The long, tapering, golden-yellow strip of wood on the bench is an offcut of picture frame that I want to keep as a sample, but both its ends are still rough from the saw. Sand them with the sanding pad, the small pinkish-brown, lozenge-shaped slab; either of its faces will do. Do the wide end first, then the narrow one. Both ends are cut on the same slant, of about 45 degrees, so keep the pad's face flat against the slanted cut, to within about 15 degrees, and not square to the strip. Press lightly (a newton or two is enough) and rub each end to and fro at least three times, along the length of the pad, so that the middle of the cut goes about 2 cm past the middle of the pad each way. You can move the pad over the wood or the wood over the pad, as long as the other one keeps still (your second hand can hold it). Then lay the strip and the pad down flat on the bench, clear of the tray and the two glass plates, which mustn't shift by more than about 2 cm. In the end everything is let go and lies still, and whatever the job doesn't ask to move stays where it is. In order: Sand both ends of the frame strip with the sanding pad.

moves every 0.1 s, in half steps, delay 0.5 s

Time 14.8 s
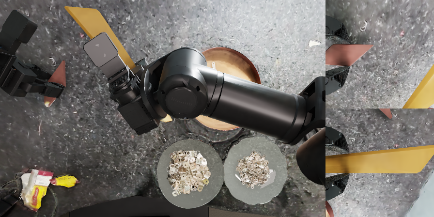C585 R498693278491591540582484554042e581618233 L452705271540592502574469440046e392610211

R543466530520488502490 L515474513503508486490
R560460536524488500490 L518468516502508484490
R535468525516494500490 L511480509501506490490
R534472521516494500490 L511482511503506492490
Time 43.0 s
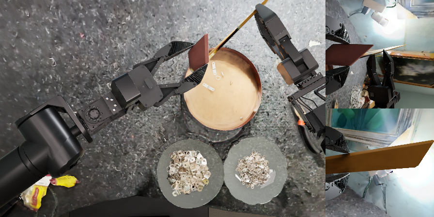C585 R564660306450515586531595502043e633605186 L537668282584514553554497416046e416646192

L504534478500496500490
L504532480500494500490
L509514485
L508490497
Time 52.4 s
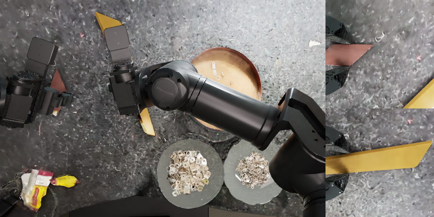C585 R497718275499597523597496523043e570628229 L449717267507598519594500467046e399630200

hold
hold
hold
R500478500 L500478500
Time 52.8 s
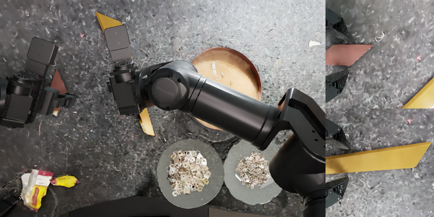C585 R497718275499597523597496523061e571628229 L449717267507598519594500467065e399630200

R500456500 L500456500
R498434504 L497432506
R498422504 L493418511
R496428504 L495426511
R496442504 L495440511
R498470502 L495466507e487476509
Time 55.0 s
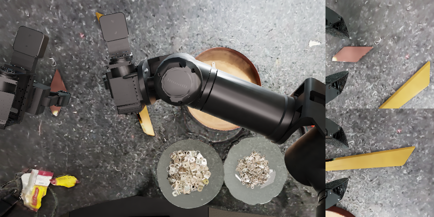C585 R497699275499597523597496523062e575622233 L449699266507598519594500467065e395623203

hold
hold
hold
hold
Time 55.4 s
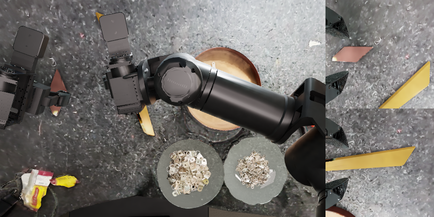C585 R497699275499597523597496523062e575622233 L449699266507598519594500467065e395623203

done
